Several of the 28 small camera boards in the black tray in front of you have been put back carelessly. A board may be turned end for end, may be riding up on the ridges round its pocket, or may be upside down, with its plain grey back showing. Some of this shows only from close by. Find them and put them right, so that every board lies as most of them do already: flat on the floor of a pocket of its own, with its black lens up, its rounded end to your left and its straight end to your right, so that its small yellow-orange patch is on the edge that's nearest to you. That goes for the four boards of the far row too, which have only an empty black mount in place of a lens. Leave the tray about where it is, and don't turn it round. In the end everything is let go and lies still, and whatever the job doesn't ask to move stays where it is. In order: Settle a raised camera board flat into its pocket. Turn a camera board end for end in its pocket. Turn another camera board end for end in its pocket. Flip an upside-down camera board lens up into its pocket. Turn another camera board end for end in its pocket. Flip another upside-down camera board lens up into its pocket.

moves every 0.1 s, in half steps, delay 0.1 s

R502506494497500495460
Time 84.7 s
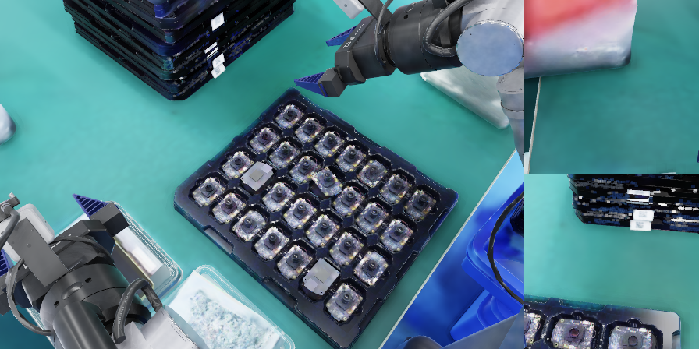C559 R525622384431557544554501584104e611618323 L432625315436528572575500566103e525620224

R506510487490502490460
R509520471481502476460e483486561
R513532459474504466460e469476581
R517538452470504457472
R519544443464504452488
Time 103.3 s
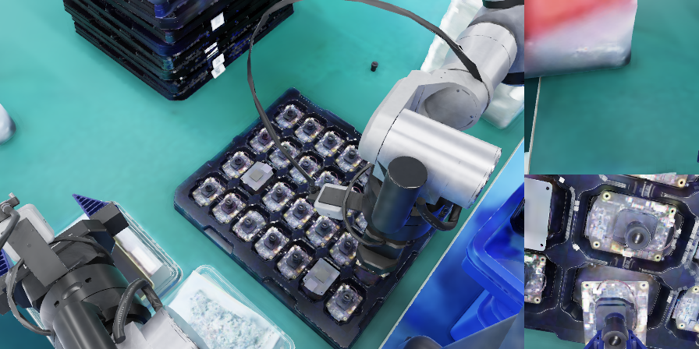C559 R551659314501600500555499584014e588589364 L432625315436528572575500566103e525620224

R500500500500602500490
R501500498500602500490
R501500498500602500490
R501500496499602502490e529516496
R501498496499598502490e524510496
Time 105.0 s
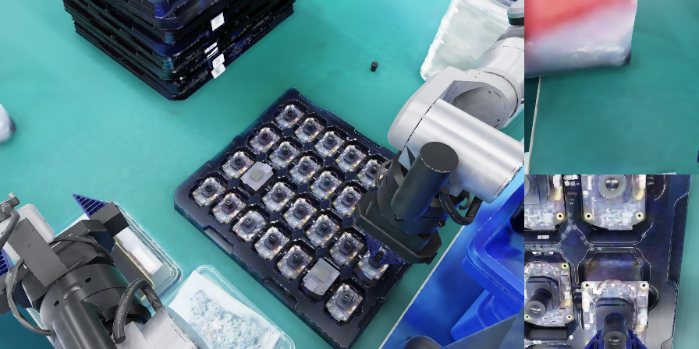C559 R551660313501600500576500435014e599594363 L432625315436528572575500566103e525620224

R501526498e493484512
R500528503
R500528500
R501520498
R501514498
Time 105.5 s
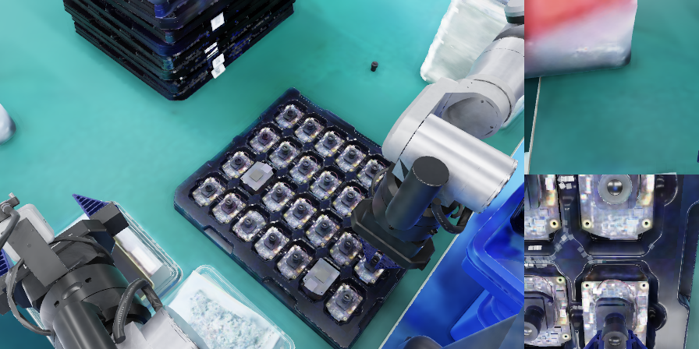C559 R552666313501600501576500435014e598593364 L432625315436528572575500566103e525620224

R498508499500498500514e489490507
R500504497500498500513e488486508
R499500502500500500510
hold
hold
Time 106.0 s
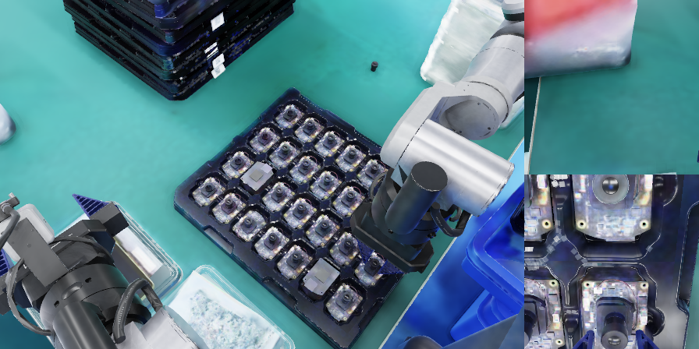C559 R552667313501600500576499436026e597592364 L432625315436528572575500566103e525620224

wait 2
R499488502
R500476500
R493452499502500501528
R487436497500498500528
R458450488499498502515
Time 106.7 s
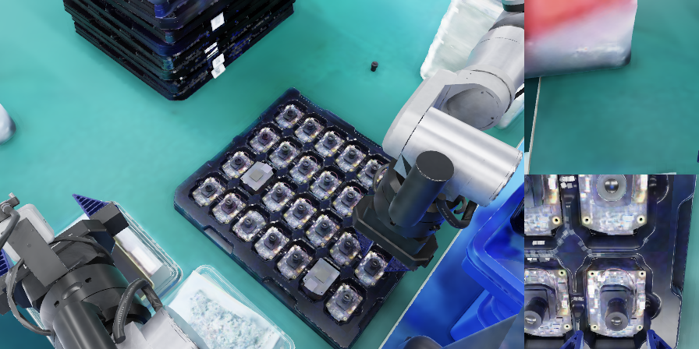C559 R551659313502600500576499435051e592589365 L432625315436528572575500566103e525620224

R432470482500502503500e427474491
R417486481e419474482
R410496483502502501500
R436502486
R461500494
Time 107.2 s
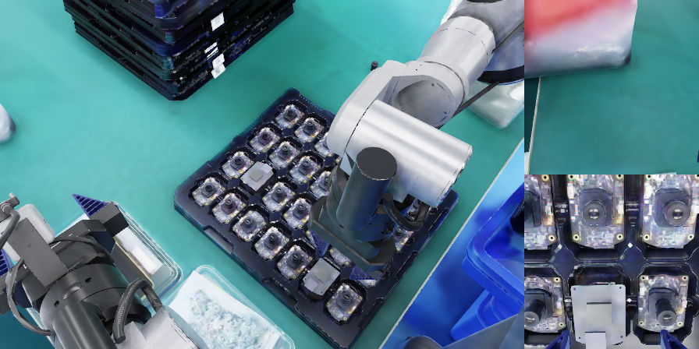C559 R532655308500600500575500434053e578585361 L432625315436528572575500566103e525620224

R484500497e484486500
R494500498e492486504
hold
hold
hold
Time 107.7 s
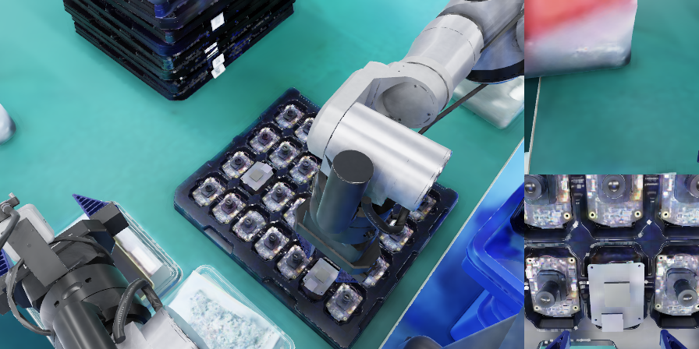C559 R529655308500600500575500434053e575584360 L432625315436528572575500566103e525620224

hold
R503506500
R501514498
R501530498497498500500
R501542498
R504544501497498497500
R504542498
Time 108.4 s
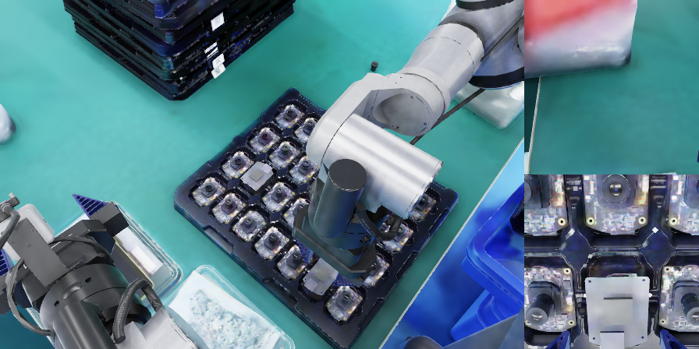C559 R530662308500600498576499435053e576586360 L432625315436528572575500566103e525620224

R503528497
R503516497
R500506497500498500460
R500504497500498500460
R500502497500498500461
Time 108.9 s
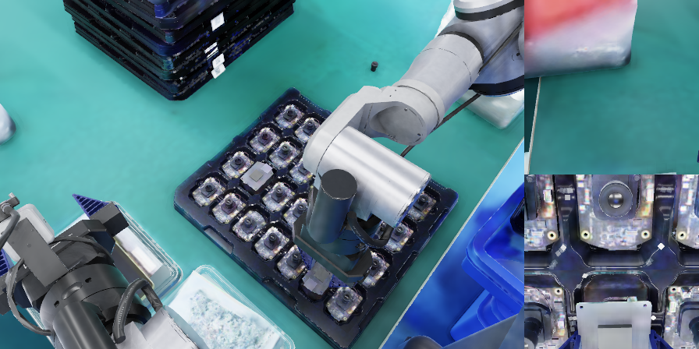C559 R530666308501600498576498435039e577588359 L432625315436528572575500566103e525620224

R501502498500500500462
R501502498500500500462
hold
R501490498
R501478498
R499454502497500503490 L508500496495508503500
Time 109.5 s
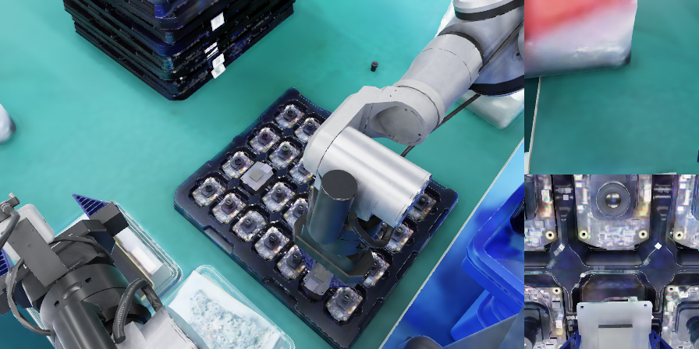C559 R530665308501600498576498435039e579587361 L432625315436528572575500566103e523618220

R499436507496500505490 L518500491489514507500e461484434
R498436527488500511490 L536502478479530519460e440464388
R500442541482500519490 L557504472470548530460
R504452555479504522490 L569506461467560537460
R505456553475502524490 L577506457467568543460
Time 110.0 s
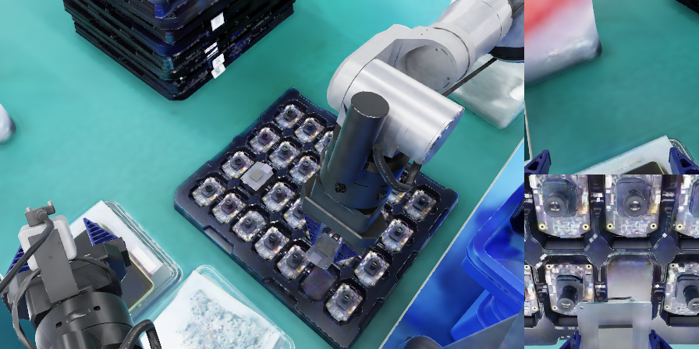C559 R530650316489598486576499435039e589581369 L443625310457532585589528535058e509603199

R506470544482502516490 L579510451472570547470
R503480528490502510490e555496509 L584510468481566542486
R501490508495500506490e528506500 L544516466484538526500
R500496503 L530512470490532525500
L534504474497534523500
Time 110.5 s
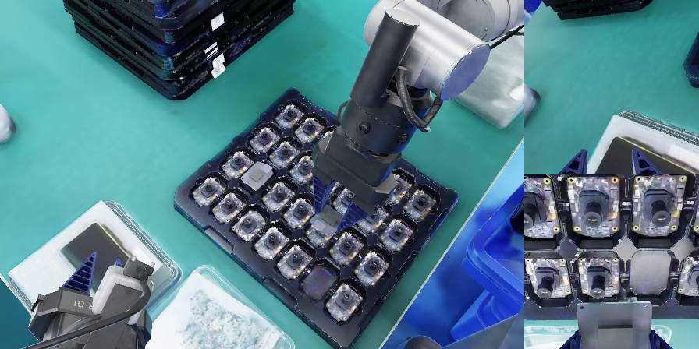C559 R531646322481595477576499434039e604578374 L459625302489537592580559486028e486564183

L551504457495552535500
L568508452500566547500
L574506452506572549500
L575508456513570547500
L576506462520570548500
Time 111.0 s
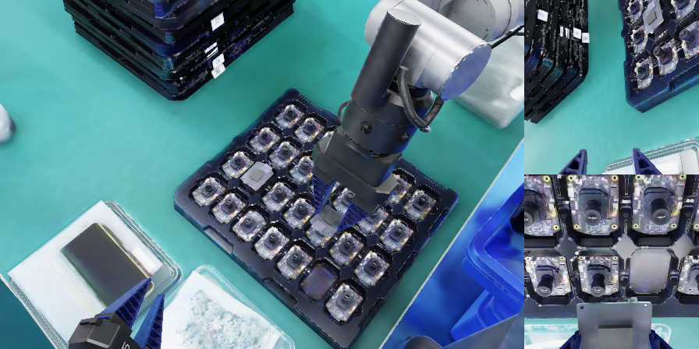C559 R531645322480595477576500434039e605578374 L478626291530536588529584455028e480553188

L594514484525566542500
L603520504529562537500
L612528538525548526500
L607534565520532517500
L603532583514518509500
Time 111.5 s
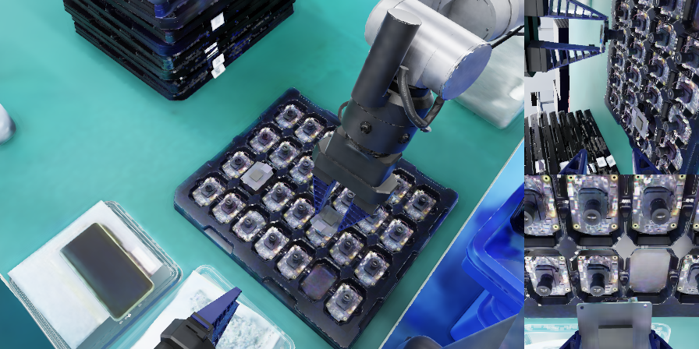C559 R531645322480595477576500434039e605578374 L505633295560532573482595473028e478565195

L588534588506508502500
L569526573
L552520559
L529514534
L514506514
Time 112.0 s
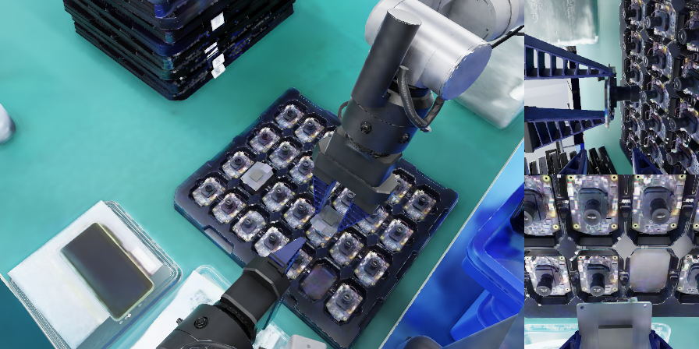C559 R531645322480595477576500435039e605578374 L522639312563530572480595477028e477578206

L502504504
hold
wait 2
L505502507
L510504510
L516508521500498500500
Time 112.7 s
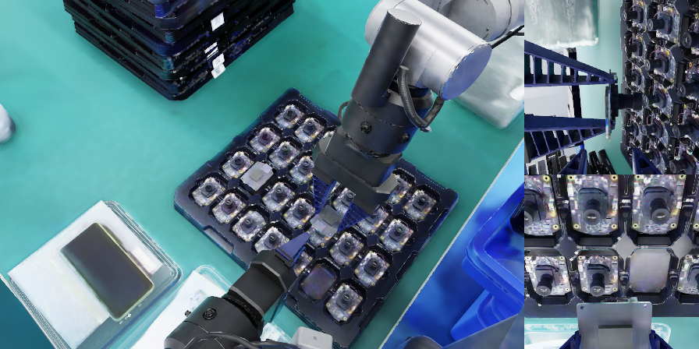C559 R531645322480595477576500435039e605578374 L523640314563531572480595477028e477580208

L523512529
L524510528
L519510524499498502500
L511506515
L509500505
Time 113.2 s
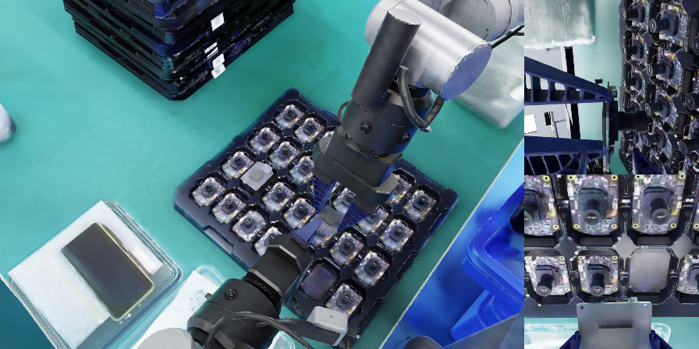C559 R531645322480595477576500435039e605578374 L528642320561532573480595475028e478584212

L502500501500500500472
L502500501501500498472
L502500501500500500486
hold
hold
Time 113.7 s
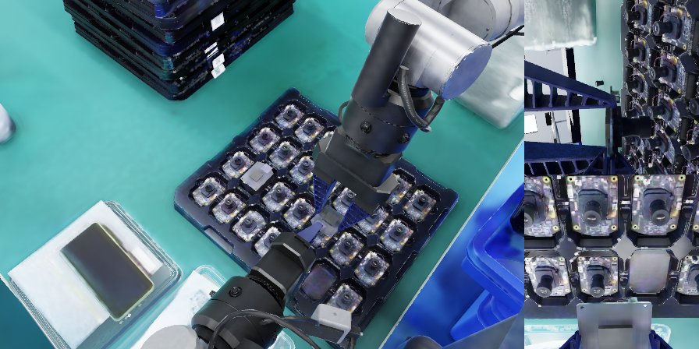C559 R531645323480595477576500434039e605578374 L528642321561532573480595476004e478584212

hold
R498500499500500500514
R498500499500500500514
R500500500500500500511
hold
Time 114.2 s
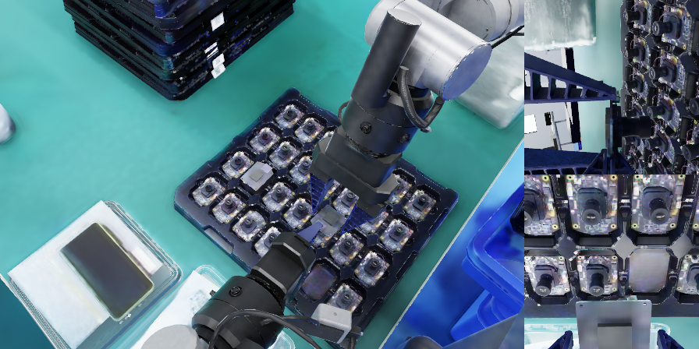C559 R531645322480595477576500435051e605578374 L528642321561532573480595476004e478584213

hold
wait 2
R503492503
R505482504
R507460511
R510444513
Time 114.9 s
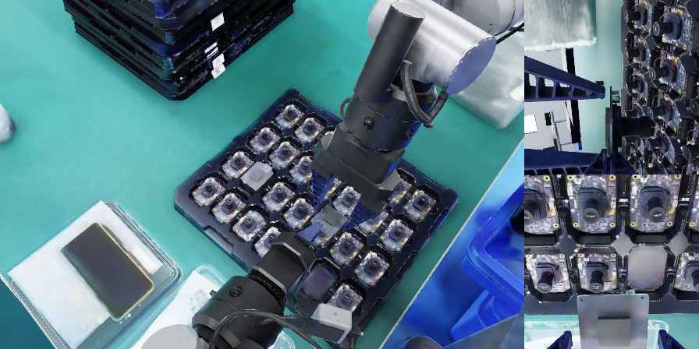C559 R532642323481595477576499434051e605576374 L528642321561532573480595476004e478584213

R507452514 L500500500490494487497
R505464509 L500500500479490475497
R503482505 L501502498462482455497
R500494503 L500500500449474440497
R501500498500500500478 L501502498442472432497
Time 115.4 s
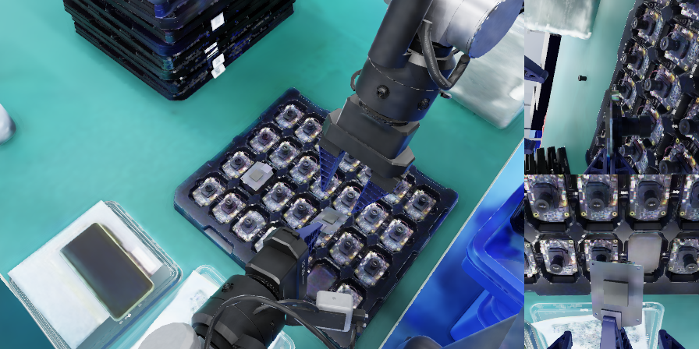C559 R533634325480595477575500434051e607571377 L528642321561531573510588454004e476581214

R501500498500500500478 L501502498439470426497
R500500500500500500489 L500502497438468428497
L500502497438468428497
L501502498437470425497
L501502498437470425497
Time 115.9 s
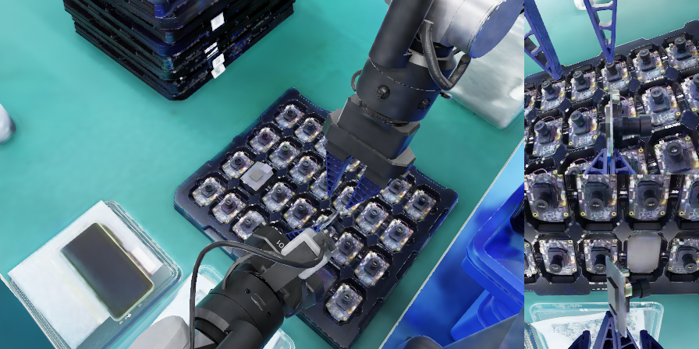C559 R533633325480595477575500434030e607571377 L528643320561531573571520432004e472575220

L500504500438470428497
L501502498438470428497
L500504500436470427497
L500504500437468425497
L500504500439470429497e501500514
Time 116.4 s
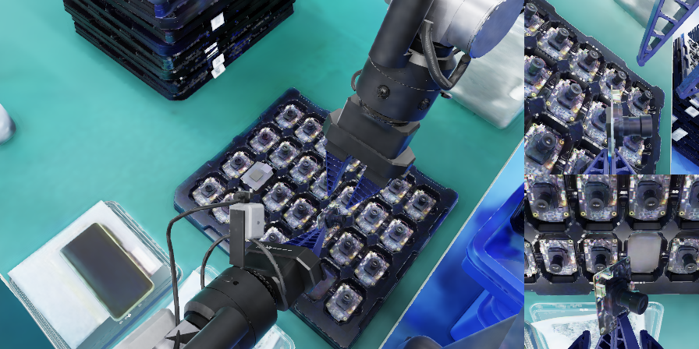C559 R533633325480595477575500434030e607571377 L528643320561530573564426478004e470569229

L500504497439470429497e501504508
L499500502450474441497
L501502498464482455497
L502500501479490475497
L500504500490496490497e503514487
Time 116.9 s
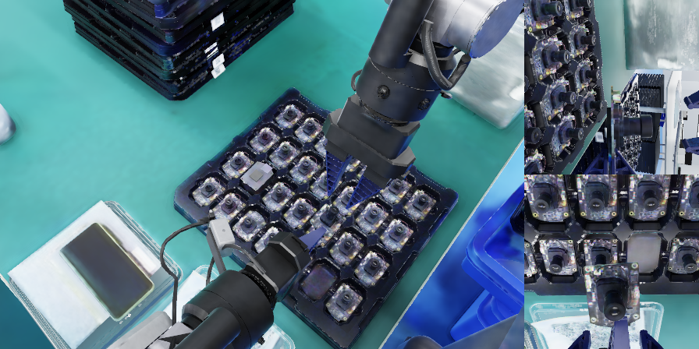C559 R533633325480595477575500434030e607571377 L528644319561531573521405522004e470569232

Le504514483
L495500503
L497500503
hold
hold
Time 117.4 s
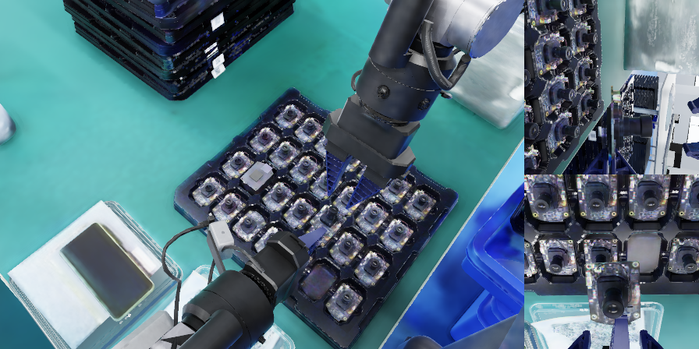C559 R533633325480595477575500434030e607571377 L528644319561531573519405524004e471570231

hold
hold
R498506499
R498512496
R495526491499500502500
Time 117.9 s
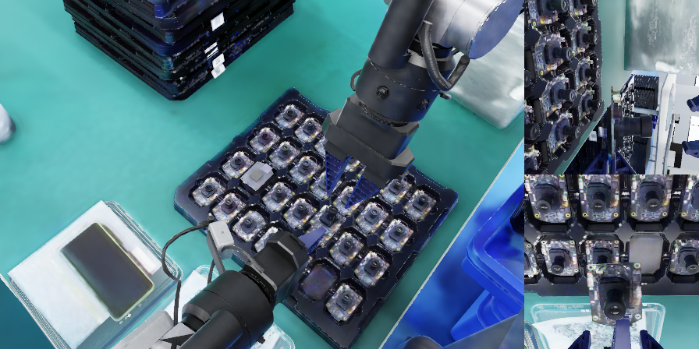C559 R533634325480595477575500434030e607571376 L528644319561530573519405524004e471570231

R492538488
R495536488497500500500
R493530489
R497518495
R499506494
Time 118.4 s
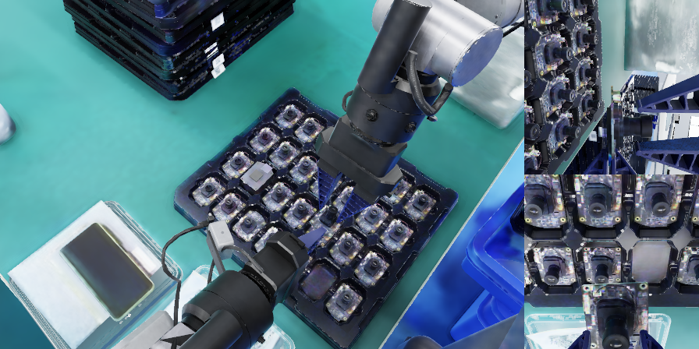C559 R531642323479595476575500434030e606576375 L528644319561531573519405524004e471570231

R500502497499500502470
R500502497499500502470
R501500498500500500484
R501500498500500500486
R501500498500500500486
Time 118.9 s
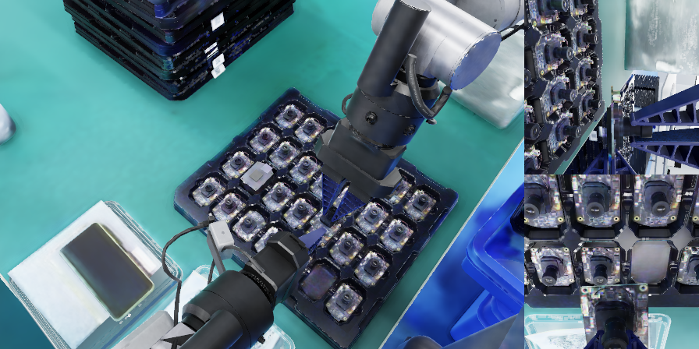C559 R531642323478595476575500434014e606576375 L529644319561531573519405524004e471570231

R501500498500500500486
L500498500500500500525
L500500500500500500525
L500500500500500500517
hold
hold
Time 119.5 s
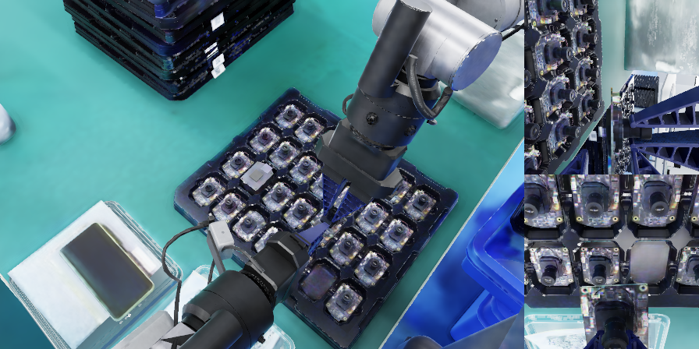C559 R531642323479595476575500434014e606576375 L529644319561531573519405524027e470569230

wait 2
L490496490
L483490480
L463482454
R498500499 L448472434e495468431
R497512487505500494490 L429468416e500460415
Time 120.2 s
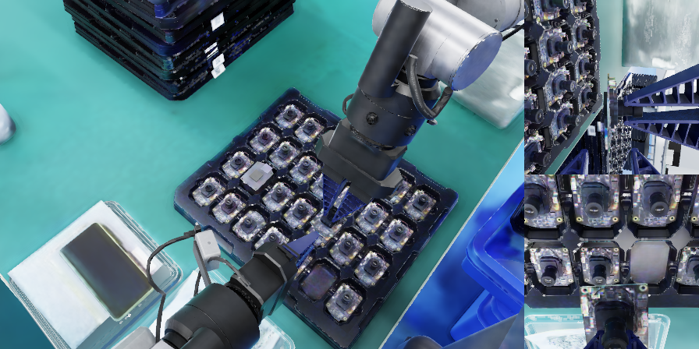C559 R531642323479595476575500434014e603577373 L521640310562531572520405524027e470564223

R496522473512500489490 L423460408
R493536452520502483490 L422462407
R493548440526504475490 L422466409
R493560440525500476490 L436472429e516478443
R493568452521500481490 L452482448e515492453
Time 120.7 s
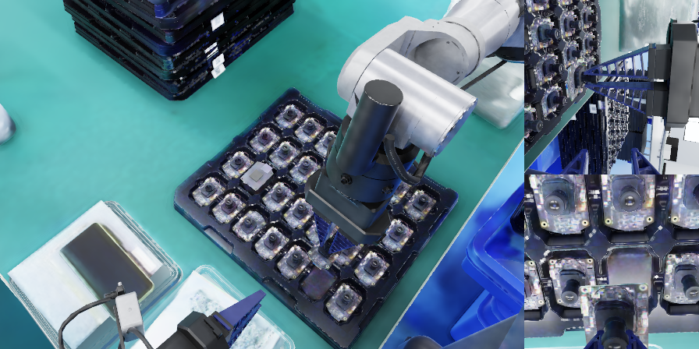C559 R530653311495600493573500432014e585583366 L502630288562531572519405524027e471554207

R499548476513502487490 L475488474
R499524492507500495490 L487498487
R497510500 L498500496
hold
hold
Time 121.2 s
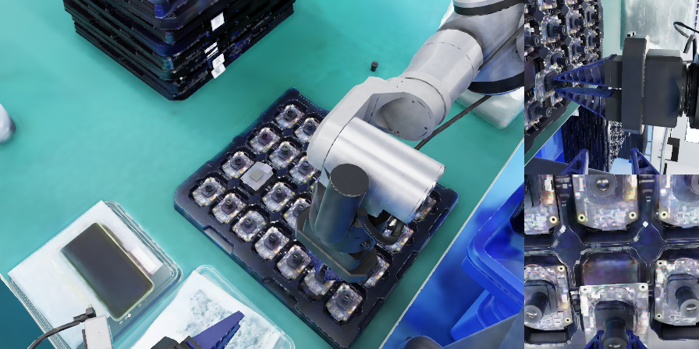C559 R530660307500600499573499432014e576587359 L499629284561530573519405523027e473553202

hold
R499504502
R499508502
R500518500
R500526500
R501528498
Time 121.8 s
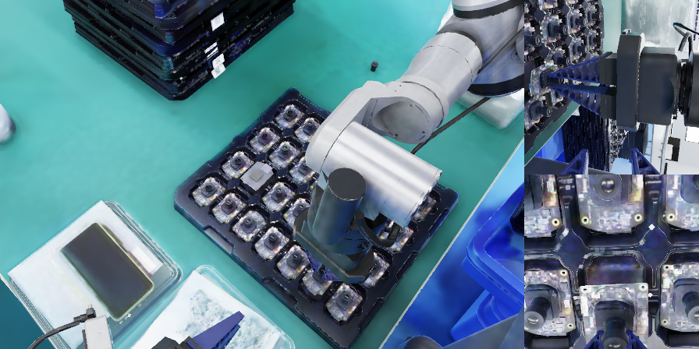C559 R529663307500600500573500432014e576588358 L499629284561530573519405524027e473553202

R498528499
R501522498
R501516498
R501508498497500500514
R500504500497500500513
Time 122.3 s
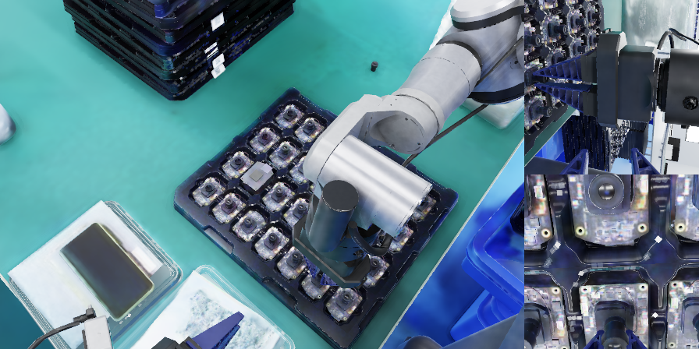C559 R529668307500600499573500432016e577590357 L499629284561530573519405524027e473553202

R499502502500500500510
R498500499
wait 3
R500486500
R500474500
R493452505
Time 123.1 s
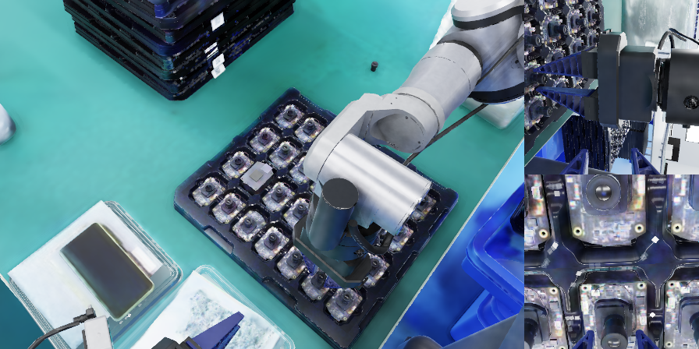C559 R529665307500600499573499432026e576589358 L499629284561530573519405524027e473553202

R491436508
R464448525
R444470542500496500500
R420488569
R404496582502500501500
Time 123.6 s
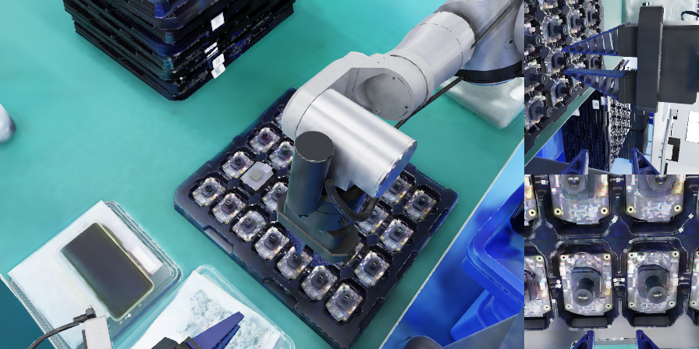C559 R519655316501600499575499434026e572582359 L499629284561530573519405524027e473553202

R407500578
R416500571500500500500
R440500551
R461498535
R481500513
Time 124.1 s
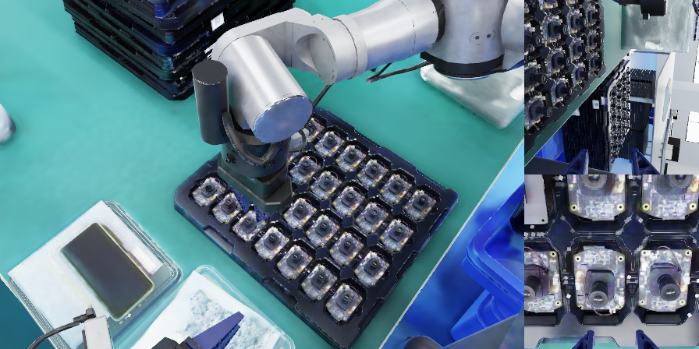C559 R502655331501600500576499435026e565577356 L499629284561530573519405524027e473553202

R492498504
hold
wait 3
R498506499
R500514500
R503530500
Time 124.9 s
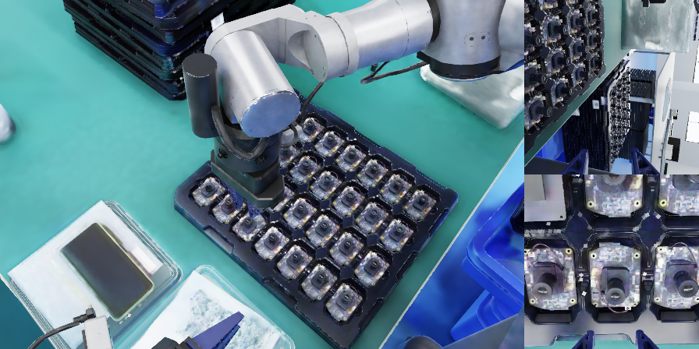C559 R499656332500600499575499434026e563577355 L499629284561530573519405524027e473553202

R503544500
R503548500
R504548501
R504534501
R504520501
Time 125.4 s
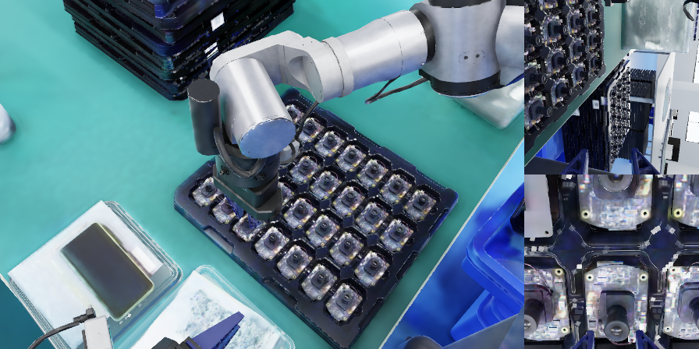C559 R499666331500600499575499434026e563581352 L499629284561530573519405524027e473553202

R502510501
R503506500
R502502501502498501474
R502502501502498501474
R503502500500500500486
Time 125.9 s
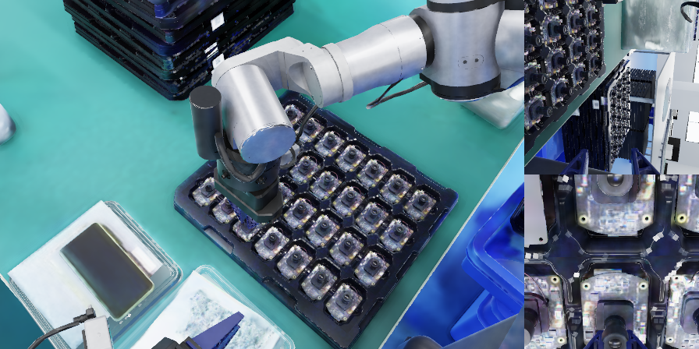C559 R499667331500600500576500435014e563582352 L499629284561530573519405524027e473553202

R502504501500500500486
R502502501500500500486
hold
R502492501
R502482501
R500464500500498500490
R496452499500494500490
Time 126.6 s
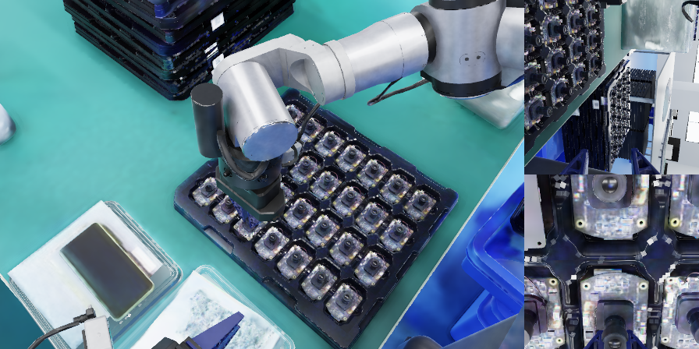C559 R500665332501600500576499435014e564581352 L499629284561530573519405524027e473553202

R494466501500474503490
R494482501500456503490
R499492502502432501490
R497496503502410501490
R497498500500402500490
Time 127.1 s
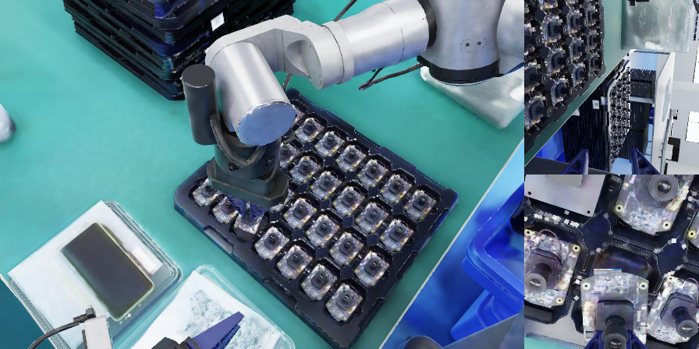C559 R500660332500600500598500483014e562577353 L499629284561530573519405524027e473553202

R497498503500400500490
R497496503502398501490e486498483
R497498503502398501490e487500484
R498498496500400500490
R500498503502400501490
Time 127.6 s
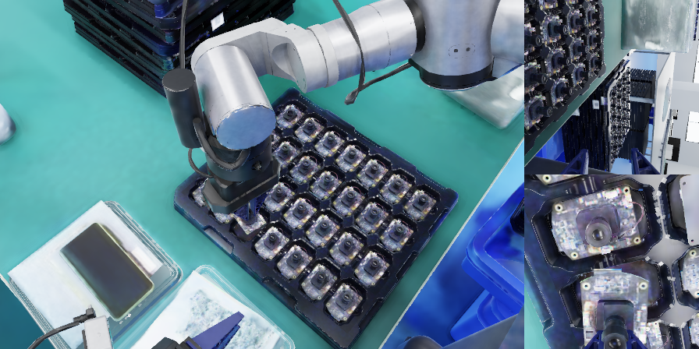C559 R500660332500600500569500573014e558575350 L499629284561530573519405524027e473553202

R500498503500396500490
R499498502500398500490
R497496500502398501490
R497496500502396501490
R497496500502400501490
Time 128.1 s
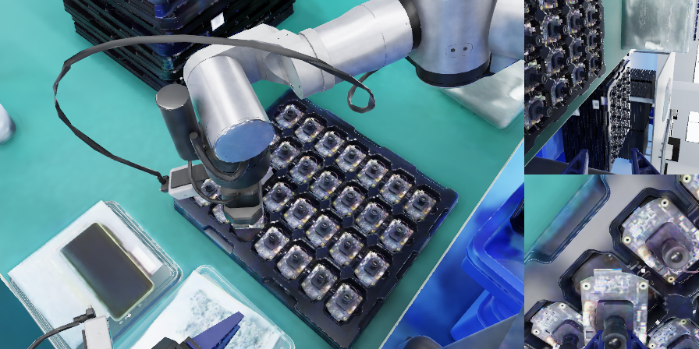C559 R500660332500600500476500597014e556573349 L499629284561530573519405524027e473553202

R499498502502404501490e506504505
R500498500500426500490e508508506
R503498497498448499490
R499496502500470500490
R497498500502490501490
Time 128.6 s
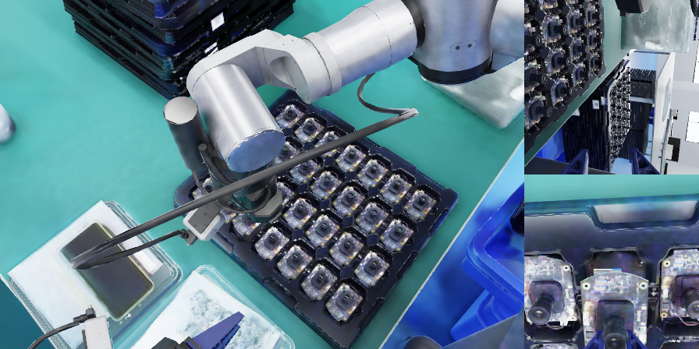C559 R500660332500600500426500567014e557573349 L499629284561530573519405524027e473553202

R497498500
hold
hold
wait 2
R497502500
R498506499
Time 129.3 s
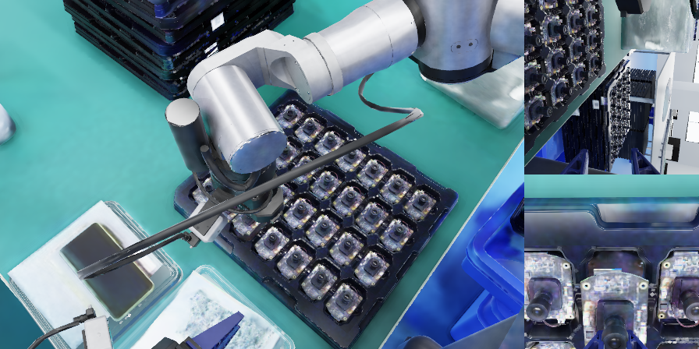C559 R500660332500600500424500565014e557573349 L499629284561530573519405524027e473553202

R500516500
R501526498
R503530500
R503530500
R502522501
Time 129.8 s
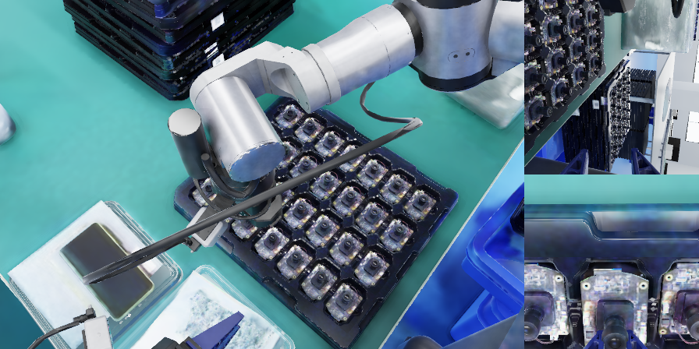C559 R500665333499600500424499565014e557575348 L499629284561530573519405524027e473553202

R503514500
R501508498499500502514
R501504498499500502513
R503502500498500499510
hold
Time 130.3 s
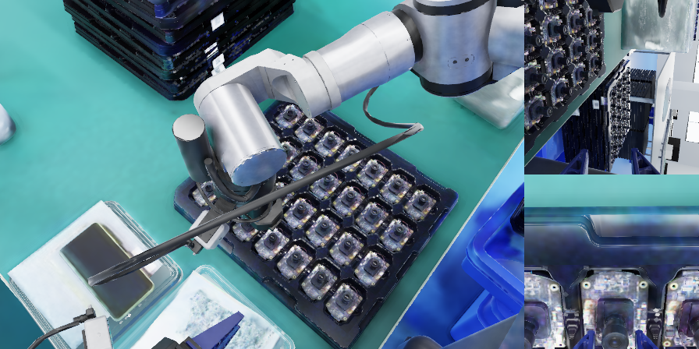C559 R500667333499600500424499565025e557576348 L499629284561530573519405524027e473553202

hold
hold
hold
R501488498
R500476500
R496454507502500501527
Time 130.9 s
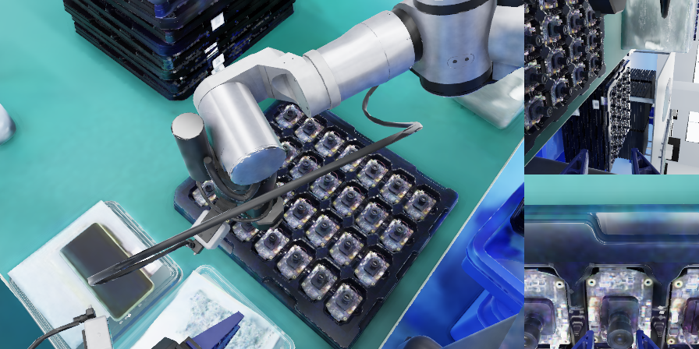C559 R500666332500600499424500565026e558576349 L499629284561530573519405524027e473553202

R499438514502500501527
R501452543499500502515
R505474566
R510490586
R509498590
